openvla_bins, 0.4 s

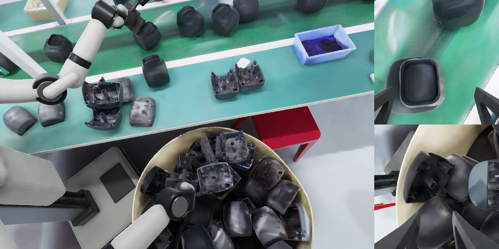R -53 217 724, -38 8 92, 92 14 37, 36. L -171 -415 846, 45 -19 87, 68 71 -19, 90. Camera 752, -10 -39 -92

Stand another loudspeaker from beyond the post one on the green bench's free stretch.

128 128 128 128 128 128 103 120 123 130 133 123 118 254
